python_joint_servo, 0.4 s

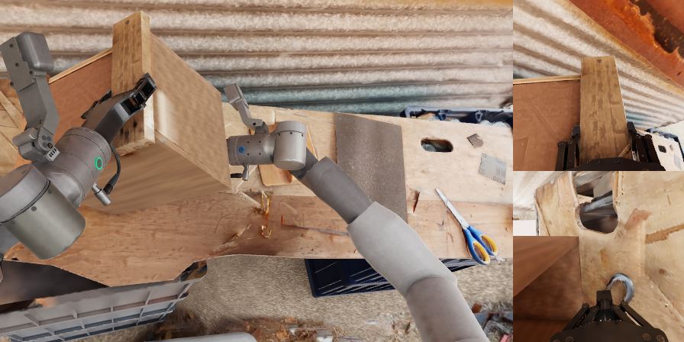R joints 52 14 -58 -58 125 45 -24, 542 105 39, 21 78 -59, 2 -61 -79, 0. L joints -87 77 76 -125 -148 1 41, 505 191 316, 85 -34 -41, 3 -73 68, 56. Camera 144 201 871, 38 -29 -88, -10 -96 27
right.servo_j([0.915, 0.237, -1.004, -1.013, 2.173, 0.781, -0.422])
right.gripper.move(0.000)
left.servo_j([-1.521, 1.352, 1.326, -2.184, -2.591, 0.023, 0.719])
left.gripper.move(0.056)

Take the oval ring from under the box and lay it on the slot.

right.servo_j([0.903, 0.216, -1.020, -0.997, 2.147, 0.758, -0.401])
left.gripper.move(0.015)
